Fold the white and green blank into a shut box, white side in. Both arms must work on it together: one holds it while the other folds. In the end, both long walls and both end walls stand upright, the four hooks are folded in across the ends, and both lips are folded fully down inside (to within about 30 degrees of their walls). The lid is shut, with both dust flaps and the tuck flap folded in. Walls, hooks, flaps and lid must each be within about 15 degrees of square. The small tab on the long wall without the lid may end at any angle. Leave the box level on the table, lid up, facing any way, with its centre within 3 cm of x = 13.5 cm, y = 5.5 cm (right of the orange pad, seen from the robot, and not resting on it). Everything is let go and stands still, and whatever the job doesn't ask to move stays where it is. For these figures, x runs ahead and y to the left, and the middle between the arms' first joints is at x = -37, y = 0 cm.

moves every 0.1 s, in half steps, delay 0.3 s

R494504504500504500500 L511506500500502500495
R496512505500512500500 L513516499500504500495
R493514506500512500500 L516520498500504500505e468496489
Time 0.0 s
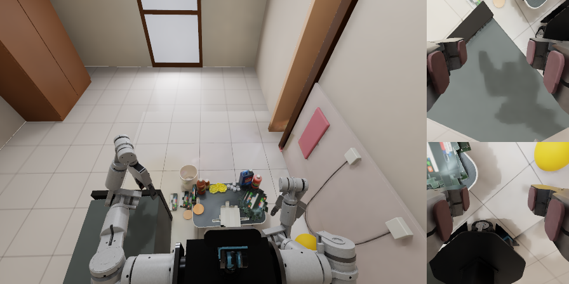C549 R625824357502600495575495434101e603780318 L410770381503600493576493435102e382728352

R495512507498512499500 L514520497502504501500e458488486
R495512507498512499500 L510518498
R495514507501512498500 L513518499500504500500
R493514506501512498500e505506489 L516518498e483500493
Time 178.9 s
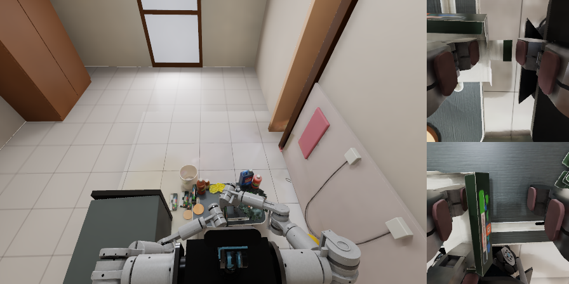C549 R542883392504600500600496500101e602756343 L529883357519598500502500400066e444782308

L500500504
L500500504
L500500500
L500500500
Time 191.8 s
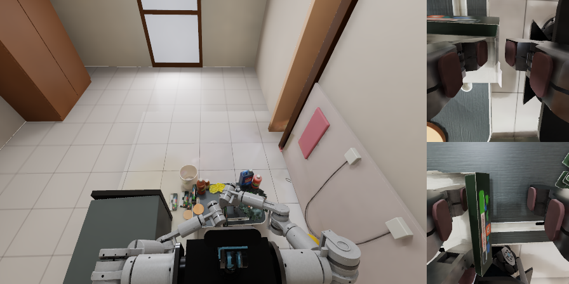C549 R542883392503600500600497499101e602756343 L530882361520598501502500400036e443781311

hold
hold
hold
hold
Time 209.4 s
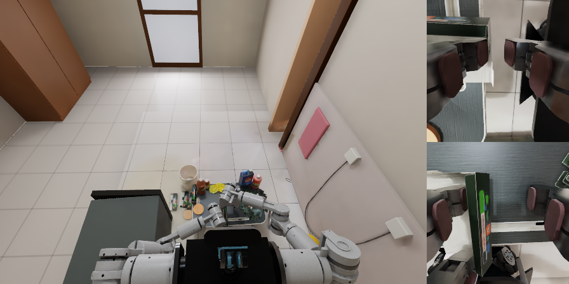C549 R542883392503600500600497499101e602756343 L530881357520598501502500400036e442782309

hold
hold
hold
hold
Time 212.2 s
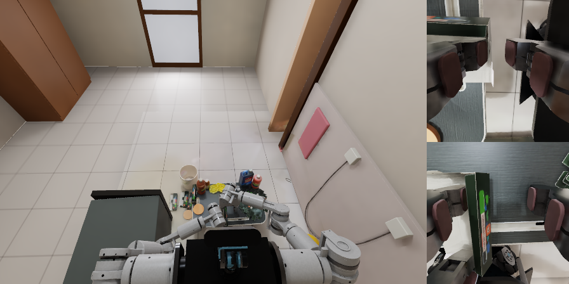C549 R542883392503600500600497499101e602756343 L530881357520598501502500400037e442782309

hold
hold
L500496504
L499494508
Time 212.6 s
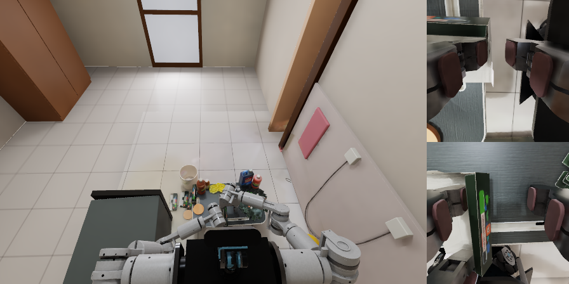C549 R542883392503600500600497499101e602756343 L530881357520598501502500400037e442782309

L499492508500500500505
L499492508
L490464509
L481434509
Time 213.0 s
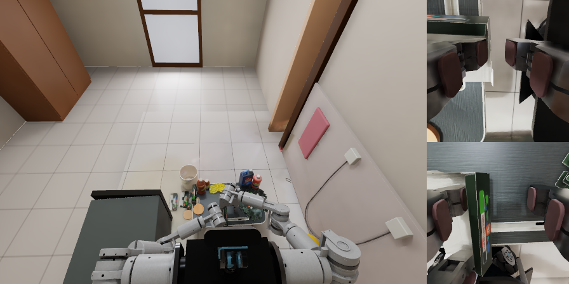C549 R542883392503600500600497499101e602756343 L529881358519598500502500400039e442782309

L479452513
L477480512499502502500
L476488510
L478486510
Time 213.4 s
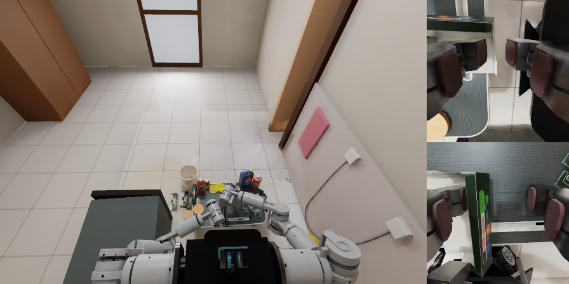C549 R542883392503600500600497499101e602756343 L527871360520598501502500400039e441782311

L476488510501500503500
L482492507
L482496512
L480500517
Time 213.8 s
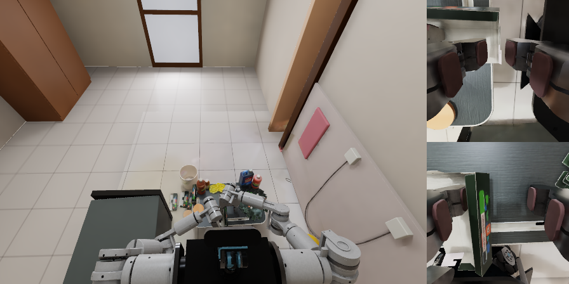C549 R542883392503600500600497499101e602756343 L521870361518598500501499400039e439781313

L479502519499500502500
L479502519
L479500519501500503500
L481500514
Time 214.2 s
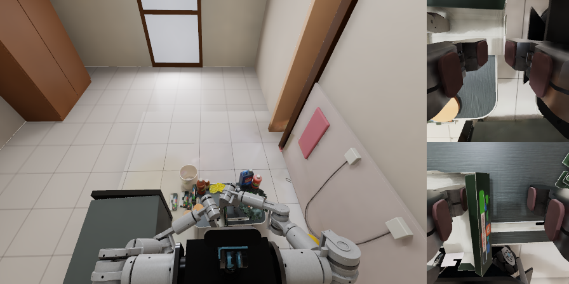C549 R542883392503600500600497499101e602756343 L517869364517599500501500400039e437781314

L486504518e487492521
L488508523e488488523
L484508528501500503500
L485508524
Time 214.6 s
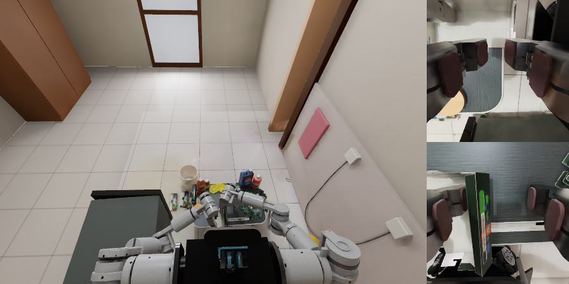C549 R542883392503600500600497499101e602756343 L513870368516599500501500400039e436780317

L487506525
L489504521
L489506521499500502500
L488508523
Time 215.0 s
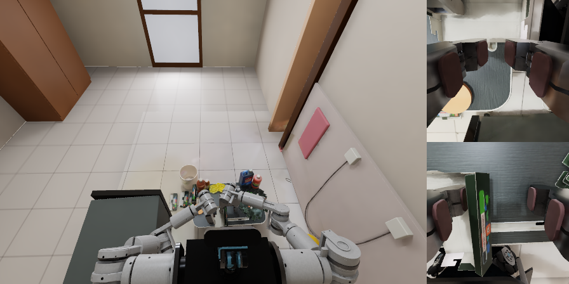C549 R542883392503600500600497499101e602756343 L511871373515599500501500400037e434778320

L487508525
L489508521501500503500
L490506519e493486521
L490506518e490488519
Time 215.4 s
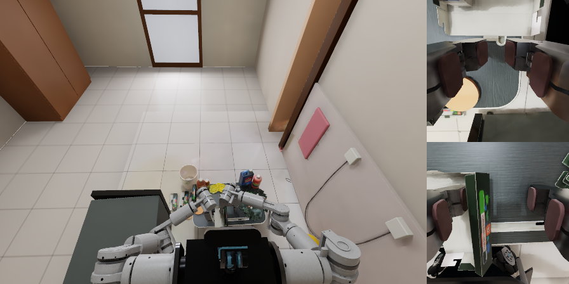C549 R542883392503600500600497499101e602756343 L508873377514599500501500400036e433776323

L490504518
L493508510
L499510508
L499512506
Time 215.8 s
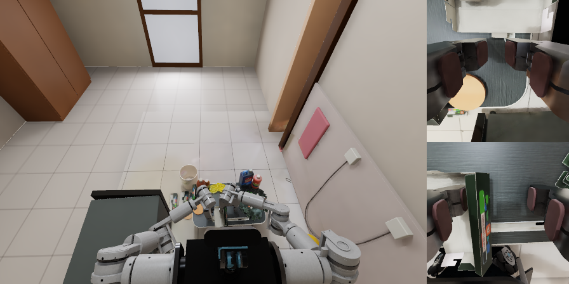C549 R542883392503600500600497499101e602756343 L506874381513599500501500400036e432775326

L499510506
L498508506
L498508506
L500508504
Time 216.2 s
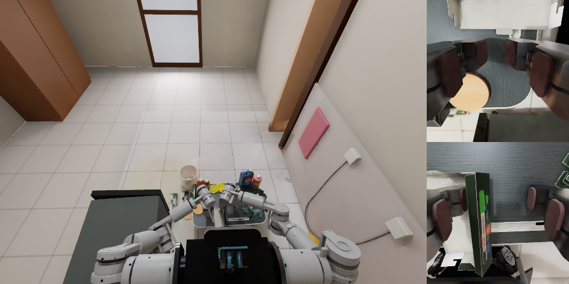C549 R542883392503600500600497499101e602756343 L505877383513599500501500400036e432774326

L500506504
L500504504
L499504502
L501504503
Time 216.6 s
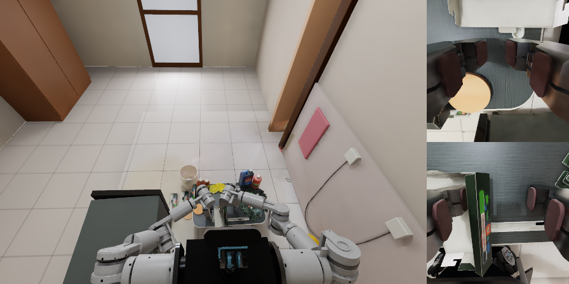C549 R542883392503600500600497499101e602756343 L505879384513599500502500400036e432774327

L501504503
L499504502e491498505
L499504502499500497500e491498507
L498504506
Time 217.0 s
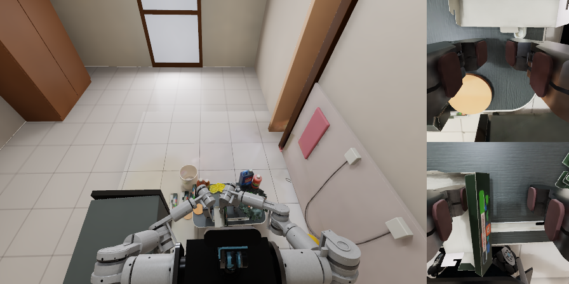C549 R542883392503600500600497499101e602756343 L505879384513599500502500400037e432774327

L498504504
L499504502
L499504502
L499504502500500500505
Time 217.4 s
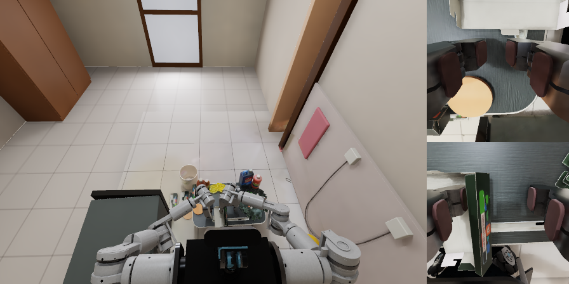C549 R542883392503600500600497499101e602756343 L506880385514599500501499400037e432773328

L500504504
L500504504
hold
hold
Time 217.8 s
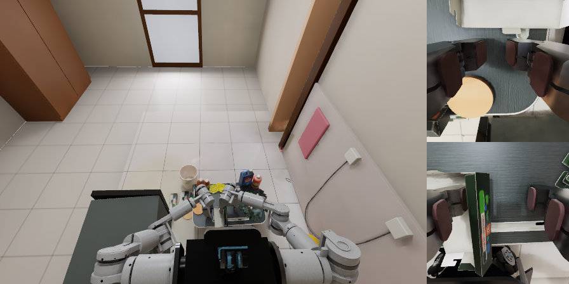C549 R542883392503600500600497499101e602756343 L505881385514599500502499400038e432773328

hold
hold
hold
hold
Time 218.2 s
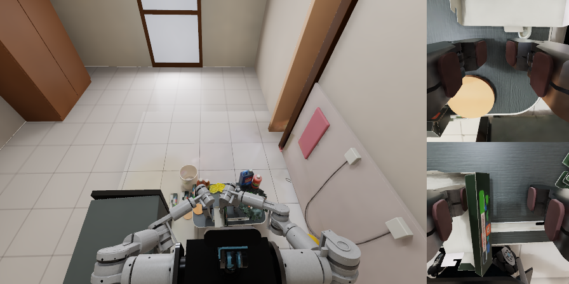C549 R542883392503600500600497499101e602756343 L505882385514599500502499400039e432773328

hold
hold
hold
hold
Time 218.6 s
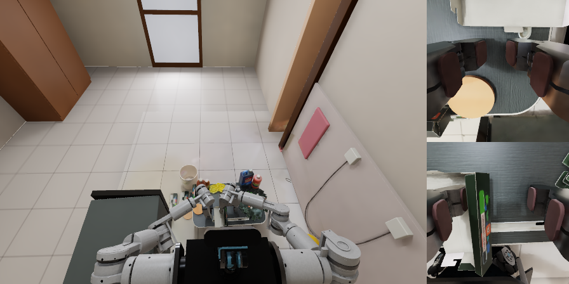C549 R542883392503600500600497499101e602756343 L505882385514599500502500400039e432773328

hold
hold
hold
hold
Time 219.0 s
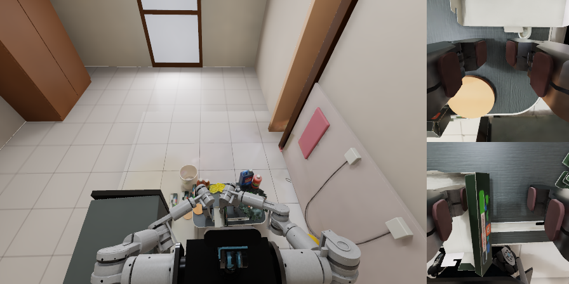C549 R542883392503600500600497499101e602756343 L505882385514599500502500400040e432773328

hold
hold
hold
hold
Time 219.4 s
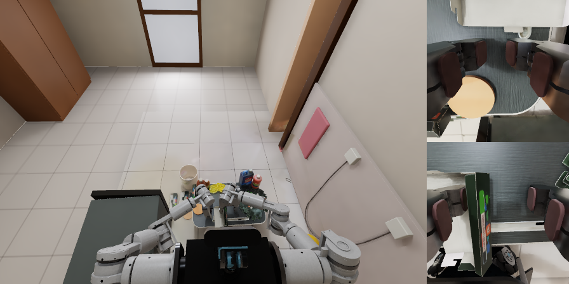C549 R542883392503600500600497499101e602756343 L505882385514599500502500400040e432773328

hold
hold
hold
hold
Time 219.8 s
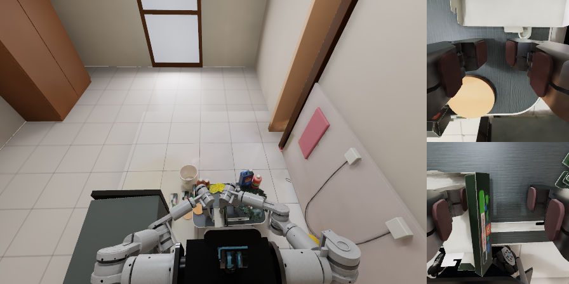C549 R542883392503600500600497499101e602756343 L505882385514599500502500400040e432773328

hold
hold
hold
hold
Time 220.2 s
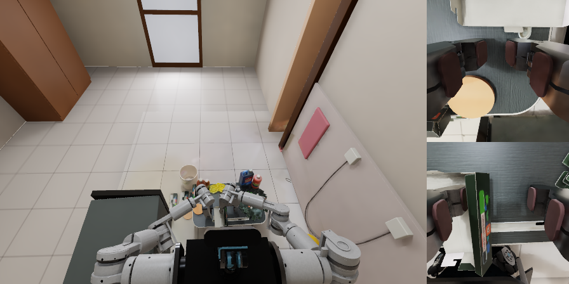C549 R542883392503600500600497499101e602756343 L505882385514599500502500400040e432773328

hold
hold
hold
hold
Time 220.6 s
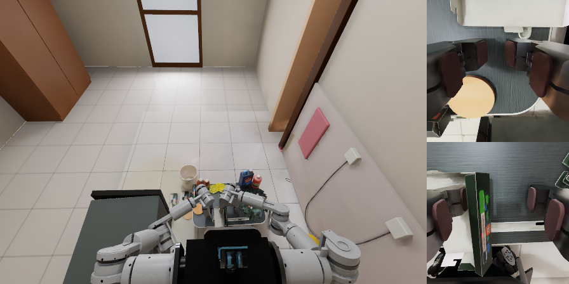C549 R542883392503600500600497499101e602756343 L505882385514599500502500400040e432773328

hold
hold
hold
hold
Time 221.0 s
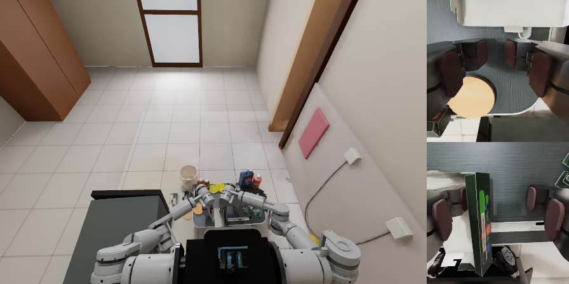C549 R542883392503600500600497499101e602756343 L505882385514599500502500400040e432773328

hold
hold
hold
hold
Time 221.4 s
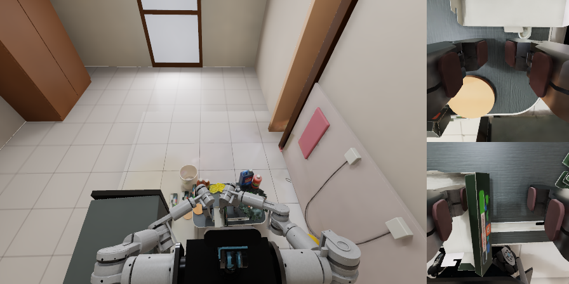C549 R542883392503600500600497499101e602756343 L505882385514599500502500400038e432773328

hold
hold
hold
hold
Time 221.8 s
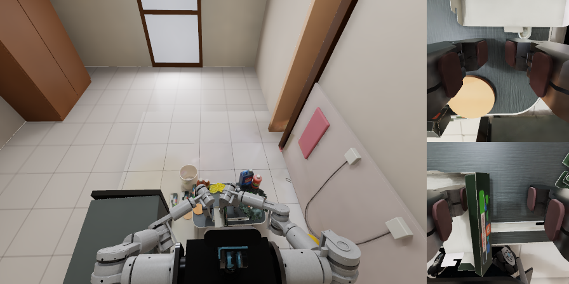C549 R542883392503600500600497499101e602756343 L505882385514599500502500400037e432773328

hold
hold
hold
hold
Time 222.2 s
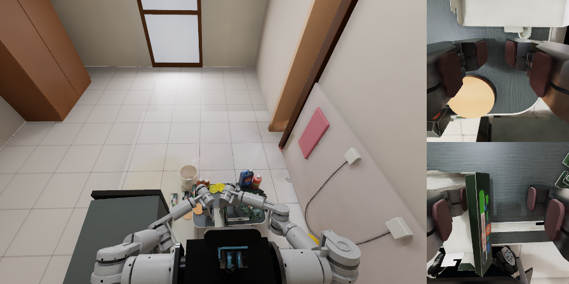C549 R542883392503600500600497499101e602756343 L505882385514599500502500400037e432773328

hold
hold
hold
hold
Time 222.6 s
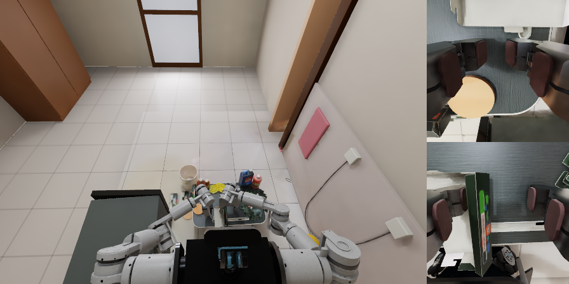C549 R542883392503600500600497499101e602756343 L505882385514599500502500400037e432773328

hold
hold
hold
L500502500
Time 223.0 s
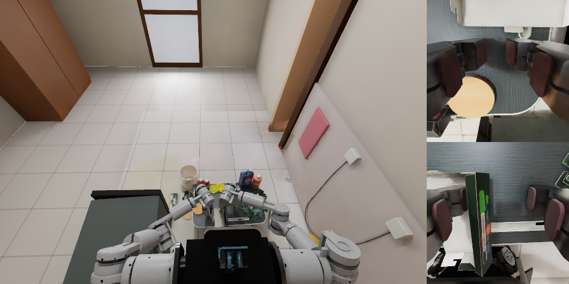C549 R542883392503600500600497499101e602756343 L505882385514599500502500400037e432773328

L501504498
L501504498
L503504499
L503504499
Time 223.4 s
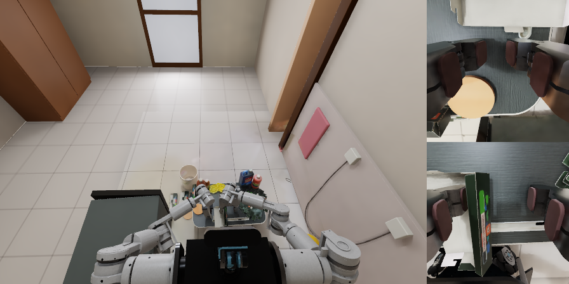C549 R542883392503600500600497499101e602756343 L505882386514599500502500400037e432773328

L502504501
L502504501
L503504499
L503504499
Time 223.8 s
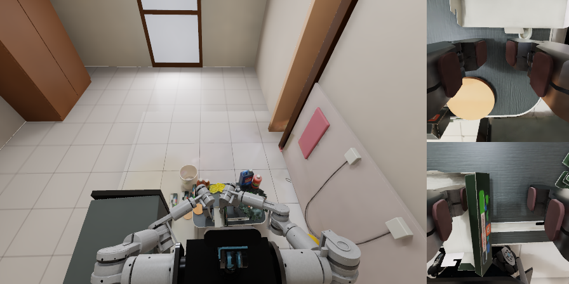C549 R542883392503600500600497499101e602756343 L505882386514599500502499400038e432773328

L502504501
hold
hold
hold
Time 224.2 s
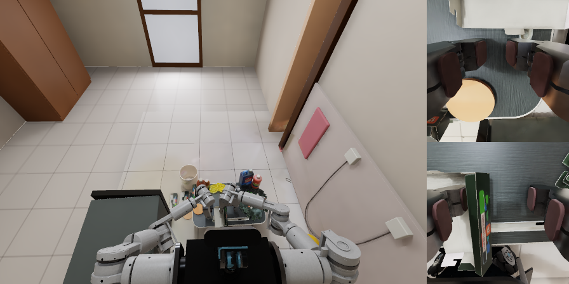C549 R542883392503600500600497499101e602756343 L506883386514599500502499400040e432773328

hold
hold
L503500499
L504500500
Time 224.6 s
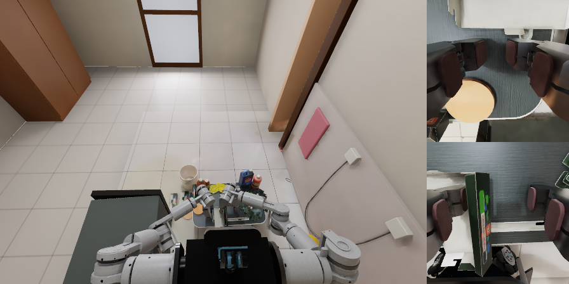C549 R542883392503600500600497499101e602756343 L506883385514599500502499400040e433773328

L504500500
hold
L503500499
L504500500
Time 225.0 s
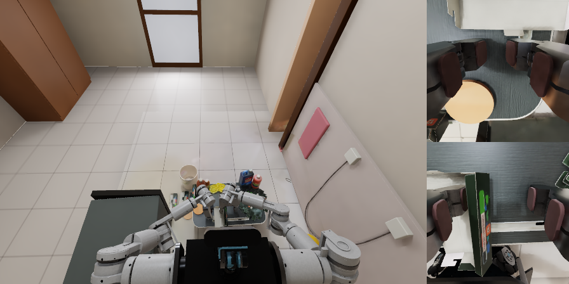C549 R542883392503600500600497499101e602756343 L506884385514599499502499400040e433773328

L504500500
hold
L504500502
L504500500
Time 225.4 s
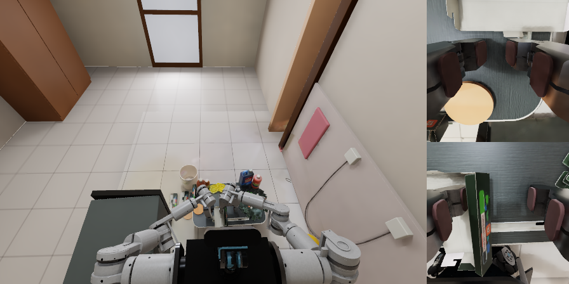C549 R542883392503600500600497500101e602756343 L507884385514599499502499400040e434772328

L504500500
hold
L504500500
L506500501
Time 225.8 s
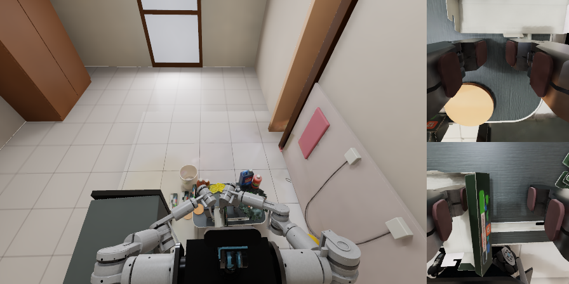C549 R542883392503600500600497500101e602756343 L508884385514599499501499400040e434772328

L504500500
hold
L504498502
L504500500
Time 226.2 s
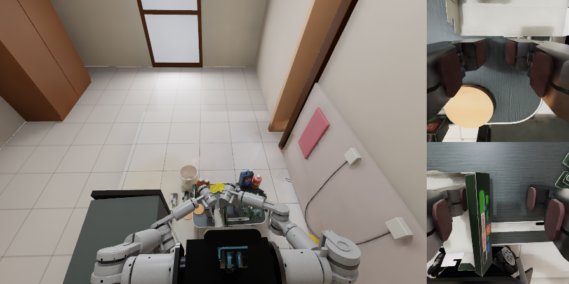C549 R542883392503600500600497500101e602756343 L509884385514599499501499400040e435772328

L504500500
hold
L500500500
L500500500
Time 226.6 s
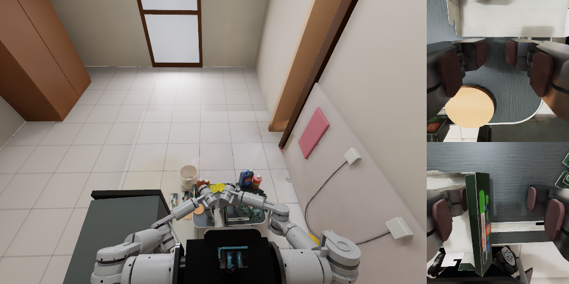C549 R542883392503600500600497500101e602756343 L509884385514599500501499400039e435772329

hold
hold
hold
hold
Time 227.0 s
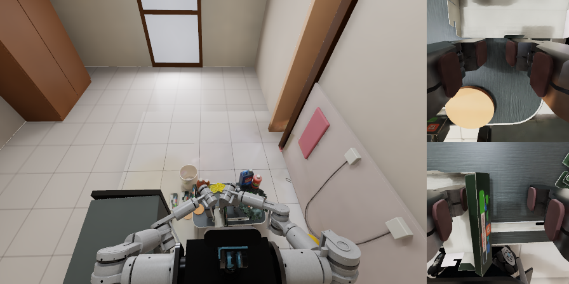C549 R542883392503600500600497500101e602756343 L509884385514599500501499400038e436772329

hold
hold
hold
hold
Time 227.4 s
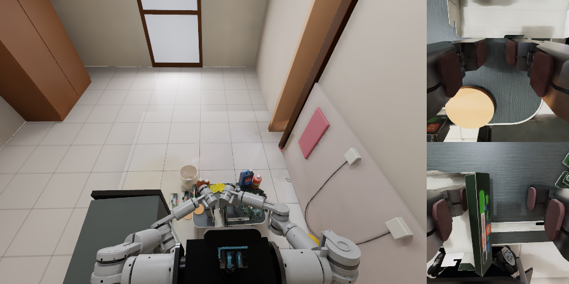C549 R542883392503600500600497500101e602756343 L509884385514599500501499400038e436772329

hold
hold
hold
hold
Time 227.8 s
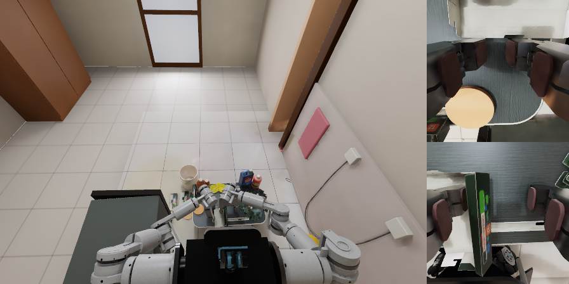C549 R542883392503600500600497500101e602756343 L509884385514599500501499400039e436772329

hold
hold
hold
hold
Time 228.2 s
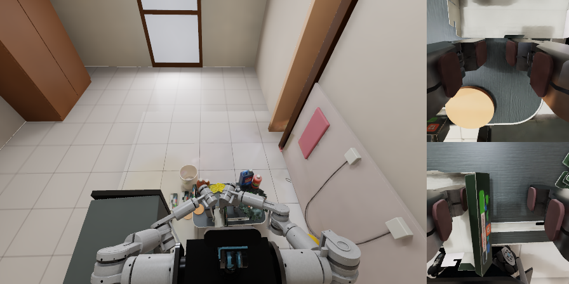C549 R542883392503600500600497500101e602756343 L509884385514599500501499400040e436772329

hold
hold
hold
hold
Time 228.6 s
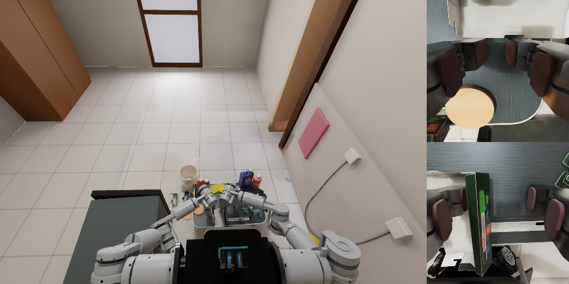C549 R542883392503600500600497500101e602756343 L509884385514599500501499400040e436772329

hold
hold
hold
hold
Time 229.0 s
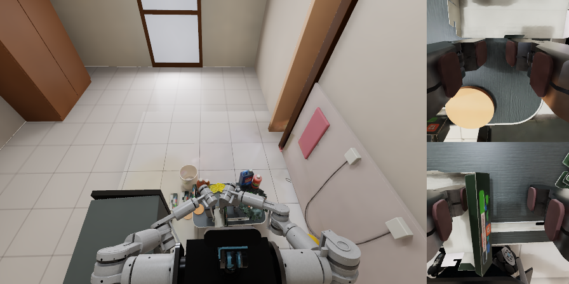C549 R542883392503600500600497500101e602756343 L509884385514599500501499400040e436772329

hold
hold
hold
hold
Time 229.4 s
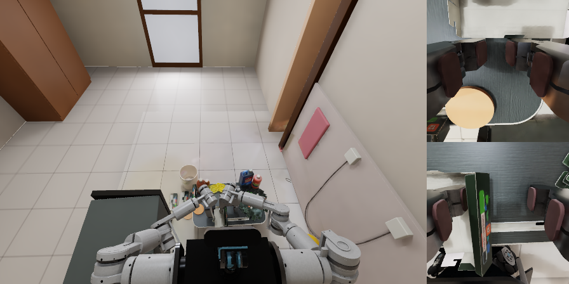C549 R542883392503600500600497500101e602756343 L509884385514599500501499400040e436772329

hold
hold
hold
hold
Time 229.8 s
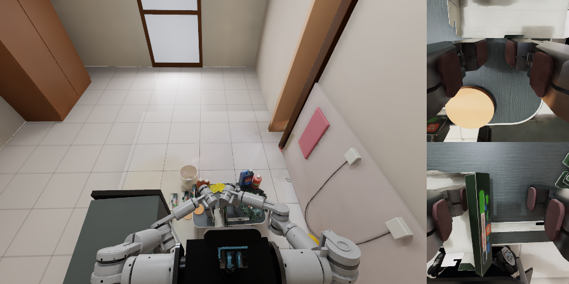C549 R542883392503600500600497500101e602756343 L509884385514599500501499400039e436772329

hold
hold
hold
hold
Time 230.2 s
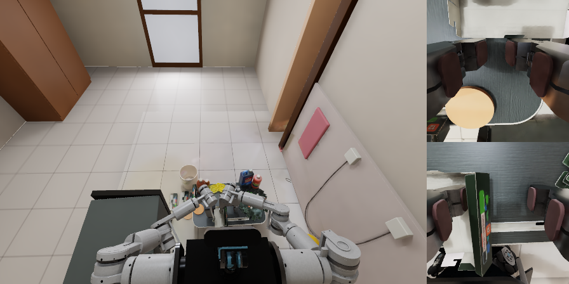C549 R542883392503600500600497500101e602756343 L509884385514599500501499400040e436772329

hold
hold
hold
hold
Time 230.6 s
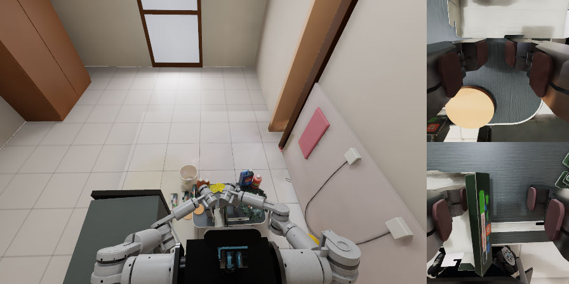C549 R542883392503600500600497500101e602756343 L509884385514599500501499400040e436772329

hold
hold
hold
hold
